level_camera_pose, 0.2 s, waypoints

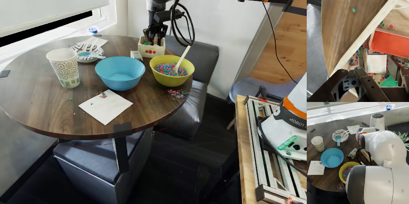R 41 324 839, 9 100 4, -80 10 -59, 43. Camera 359, 6 65 76, 100 -9 0
R510581460509600504420510441043

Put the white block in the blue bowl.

R510583460509599504420510441043
